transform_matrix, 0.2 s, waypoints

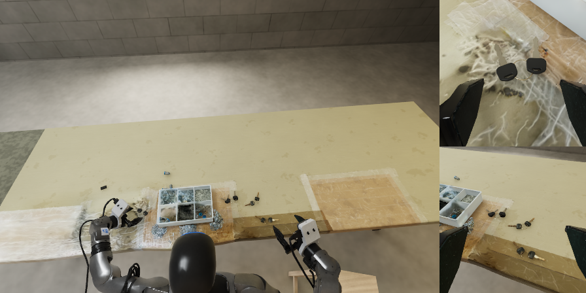R 164 -277 232, 88 37 -29, 37 -93 -5, 82. L 334 298 28, 55 -53 -64, -69 -73 1, 66. Camera -114 -61 963, 65 -2 -76, -7 -100 -3
right matrix: 0.285 0.373 0.883 0.164 0.064 -0.927 0.371 -0.277 0.956 -0.049 -0.288 0.232; gripper: 0.082
left matrix: 0.472 -0.688 0.551 0.334 -0.439 -0.726 -0.530 0.298 0.764 0.008 -0.645 0.028; gripper: 0.066

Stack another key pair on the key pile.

right matrix: 0.285 0.374 0.883 0.164 0.065 -0.926 0.371 -0.277 0.956 -0.049 -0.288 0.232
left matrix: 0.466 -0.687 0.558 0.335 -0.435 -0.727 -0.532 0.298 0.770 0.005 -0.638 0.030; gripper: 0.067
